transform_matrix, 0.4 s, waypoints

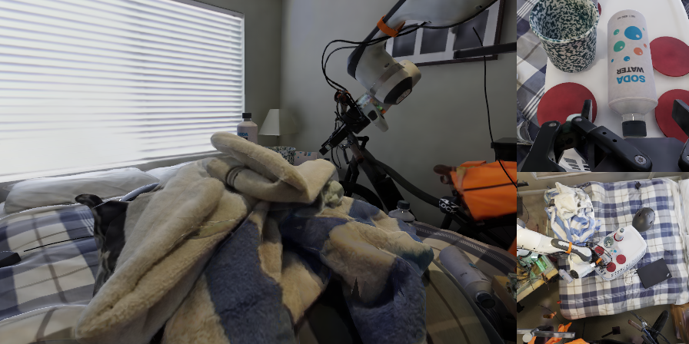R 521 -494 326, 68 -1 -73, 2 -100 4, 89. Camera 439 432 479, 30 -92 -24, -95 -31 1
matrix: 0.733 0.018 0.680 0.521 0.038 -0.999 -0.015 -0.494 0.680 0.037 -0.733 0.326; gripper: 0.089

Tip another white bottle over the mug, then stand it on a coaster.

matrix: 0.726 0.012 0.688 0.572 0.045 -0.999 -0.030 -0.506 0.686 0.053 -0.725 0.276; gripper: 0.088
